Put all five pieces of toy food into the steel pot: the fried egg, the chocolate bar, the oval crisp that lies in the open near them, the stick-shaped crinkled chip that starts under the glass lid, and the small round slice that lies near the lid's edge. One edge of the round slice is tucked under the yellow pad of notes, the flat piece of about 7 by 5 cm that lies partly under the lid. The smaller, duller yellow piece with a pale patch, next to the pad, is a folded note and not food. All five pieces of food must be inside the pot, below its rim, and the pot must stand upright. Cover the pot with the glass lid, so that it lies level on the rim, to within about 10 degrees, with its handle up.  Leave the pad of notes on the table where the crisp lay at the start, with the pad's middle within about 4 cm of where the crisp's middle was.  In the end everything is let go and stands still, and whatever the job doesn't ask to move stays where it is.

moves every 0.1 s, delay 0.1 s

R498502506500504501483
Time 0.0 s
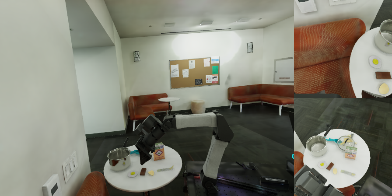C507 R483606428429570512516500599073

R496505512500509501483
R495513519499516500492
R495522525498522499508
R496531528498526497500
R497541530497529494500
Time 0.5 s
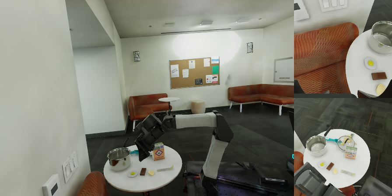C507 R481605432428566521527500596055

R498545531496530493500
R499544532496531493500
R497538532496531496500
R495533532496531498500
R496533531496531498500
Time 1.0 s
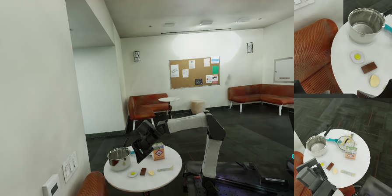C507 R479615443441570541557500582054

R497534531496531498500
R498534531496530498500
R498532530496530498500
R498531530497530499500
R499531529497530499500
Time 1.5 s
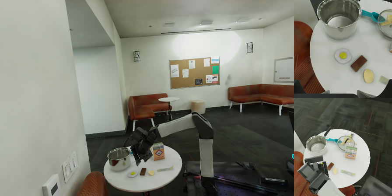C507 R478626453460574555581501558054

R502532528496530498500
R503533528496531497500
R505534527495531496500
R508536524495529495500
R512530516496522494500
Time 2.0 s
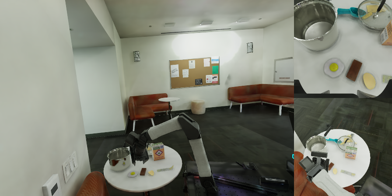C507 R473635465479575563596505527054

R515530511496519494500
R515528508496516494500
R513528508496515494500
R513528508496514493500
R514523505497510493500
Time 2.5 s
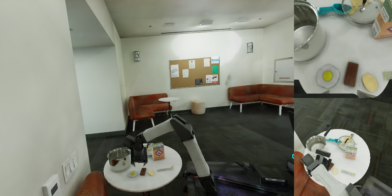C507 R474642470492577564600505506054

R514522502497508493500
R514521501497506493500
R513523501497506493500
R513525501497506493500
R513525501497506493500
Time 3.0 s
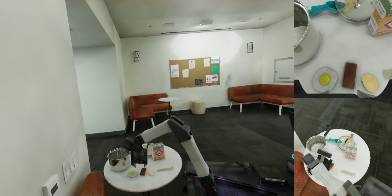C507 R474645471496578563600505500054

R513522501498505493500
R513519501498504493500
R513517501498504493500
R513516500498503493500
R512516500498503493500
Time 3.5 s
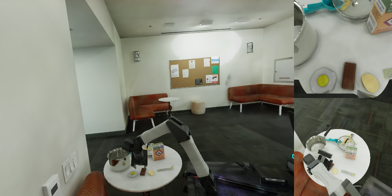C507 R474646471498578563600504498054

R512516500498503493500
R511514500498503494500
R508508499499502496500
R504502499
hold
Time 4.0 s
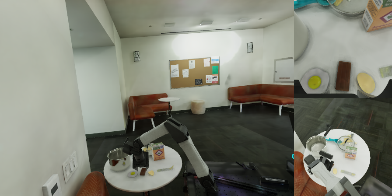C507 R478650471504579562600498496054

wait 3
R500501505499501501500
R501503511498502501500
R501506519497504501500
R501510524496506501500
R499510516496503501500
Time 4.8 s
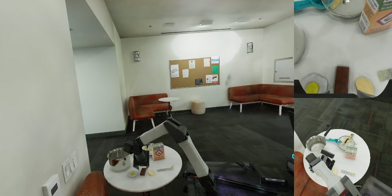C507 R479651476507578562600499491054

R500511511495502500500
R499511507495501500500
R497510506495501501500
R498511506495501501500
R498511504495501501500
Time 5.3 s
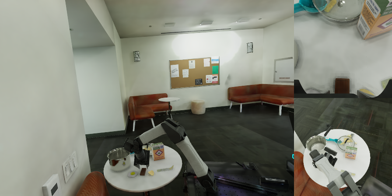C507 R479654482510580560599498486054

R497509502496500501500
R497510499496499501500
R497510498496499502500
R496511498496499502500
R497513498496499502500
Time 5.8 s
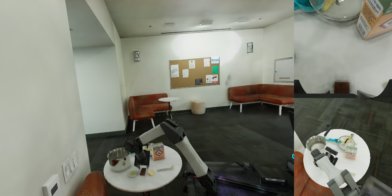C507 R480655483511581558599498484054

R497513498497499501500
R496513498497499502500
R496511498497499502500
R496510498497499502500
R496509498498499502500
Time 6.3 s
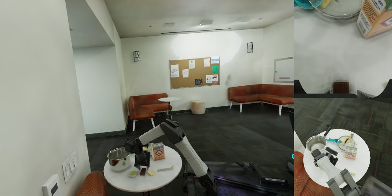C507 R480657483512581557599497484054

R496509498498499502500
R496509498498499502500
R496509499498499502500
R497508499
R499507499
R500504499
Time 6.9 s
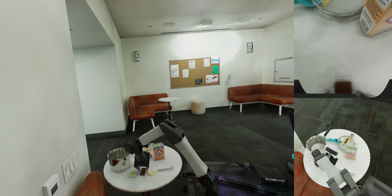C507 R479658483510582556599498485054

R501503499
R501502499
R501502499
R501502499
R501502499
R501503499
R501503499
R501503499
R501502499
R501502499
R501502499499499500462
R501502499499499500462
R503502499499500499474
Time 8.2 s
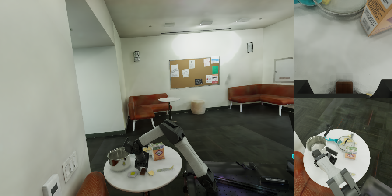C507 R478659483509582556599499485036

R503503499499500499488
R503502499499500499489
R503502499499500499489
R503502499
R503502499
R503502499
R503502499
R503502499
R503502499
R503502499
R504502499
R503502499
R503502499
R504502499
R504502499
R503502499
R501487501501500502490
R498472502503500506490
R497463503504500508490
R495454503506500509490
R483436505509495509490
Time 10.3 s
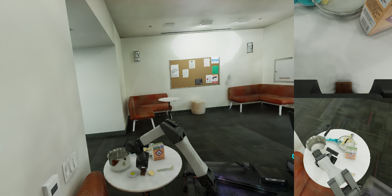C507 R479658483508583555599501485029

R474421506511491509490
R476430506510491507490
R475427509512487505490
R477427508513482501490
R471434511513478498490
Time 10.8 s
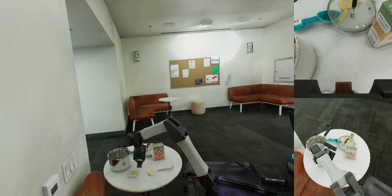C507 R472643487497579561600508495029

R466441514513476497490
R465450518513476497490
R466462521512476495490
R475477515509481495490
R470476514509481498490
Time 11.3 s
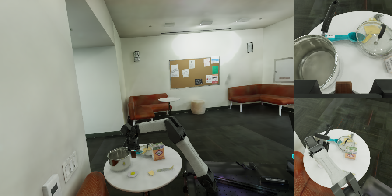C507 R461629493482572567598506520029

R464469515510480501490
R465466515510483503490
R462465519511482505490
R461468521512480504490
R456475523512477505490
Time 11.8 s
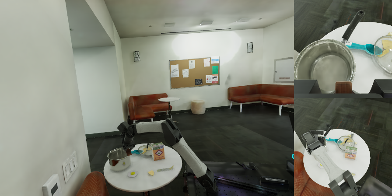C507 R450626497468568566591503541029

R454481523512475505490
R456493520511474504490
R457500519511474504490
R466497513509480504490
R471502511508482504490
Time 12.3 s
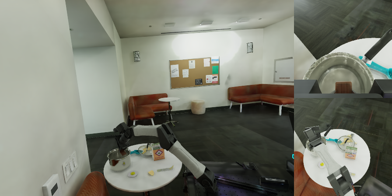C507 R437631506450564558576501565029

R472503510507483504490
R471506512507483505490
R474509511506486504490
R480508509505489503490
R483503506505491503490
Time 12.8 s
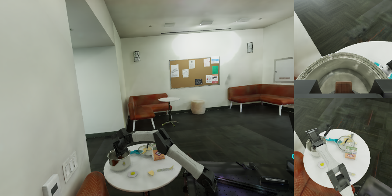C507 R430646509440564547562501578029

R484495506506493504490
R484488506506494505490
R485482507506496506490
R487481507506498505490
R489483507506499504490
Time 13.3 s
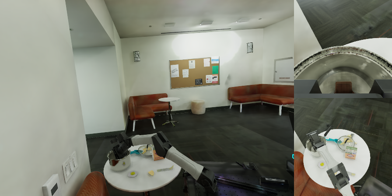C507 R428652509437565543557502582029

R489485507506499504490
R489489506505499504490
R490490506505499503490
R490489506505499503490
R491484506505499503490
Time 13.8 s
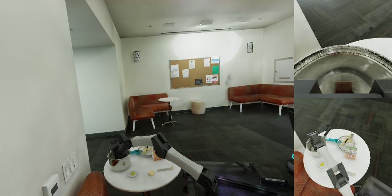C507 R427654510437564543557501582029

R492484505505499503490
R493484504504499503490
R494485504504500503490
R494485504504500503490
R494485504504500502490
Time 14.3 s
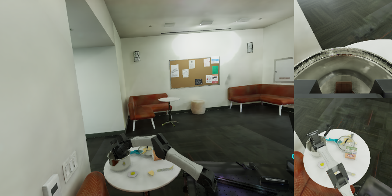C507 R426654510436564543556501583029

R494485503504500502490
R496487502504500502490
R500494500
R501498499
R501496499
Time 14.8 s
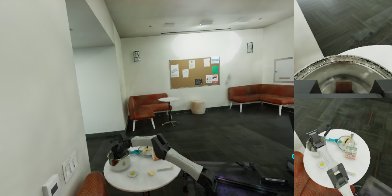C507 R425652511434561544555500583029

R500494499
R500492500
R500491501
R500491501
R500490501
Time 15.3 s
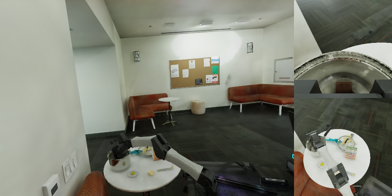C507 R425654511435562544556500583029

R499489500
R499488501
R498490501
R499494501
R499498500
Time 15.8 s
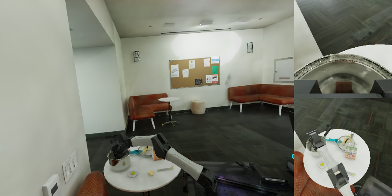C507 R425652511435561545556499583029

hold
hold
R499499500500500500517
R499500500500500500517
R500500500500500500513
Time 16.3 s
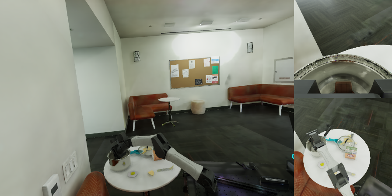C507 R425651511434561545556499583039

R500500501
hold
hold
hold
R501504499
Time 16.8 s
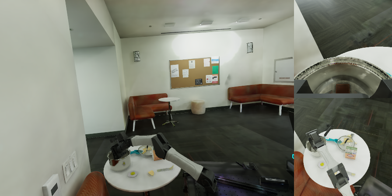C507 R425650512434560545556499583043

R501505499
R501505499
R502505499
R502507499
R501485499500500501500
R500463500503500504500
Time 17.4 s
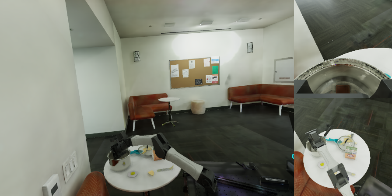C507 R425649512434559545556499583043

R499454500504500506500
R499448500504500507500
R505441497504500507500
R510441493503499506500
R517449487502499504500
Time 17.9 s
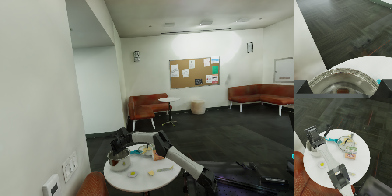C507 R425637512431554547556499583043

R520459485502498502500
R522471482501497501500
R523477482501497501500
R525479479501496501500
R526476476501495502500
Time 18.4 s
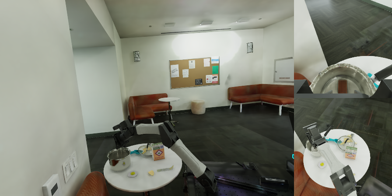C507 R434623505431555547556499583043

R518476481502495504500
R518477480502495504500
R521481477501495504500
R519490479500495502500
R519499476500494501500
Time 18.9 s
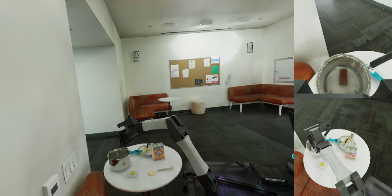C507 R445617497430555545553498585043

R518505473500493501500
R515509477499494500500
R513514477499494500500
R510516475500493501500
R509516476500494501500
